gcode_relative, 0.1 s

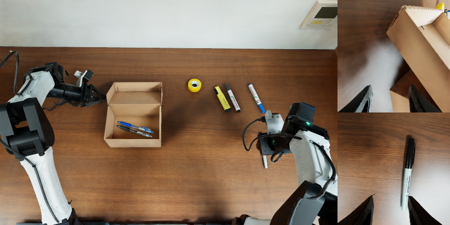R 277 -361 80, 19 2 -98, 5 -100 -1, 38. L 468 231 48, 11 -78 -61, -8 -62 78, 40. Camera 44 -31 835, 43 0 -90, 1 -100 1

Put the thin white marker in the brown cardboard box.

T1 G91 G1 X-0.3 Y-3.0 Z-0.5 A-0.1 B-0.1 C-0.2 S39.4
T2 G91 G1 X0.0 Y0.0 Z0.0 A0.0 B0.0 C0.0 S40.4
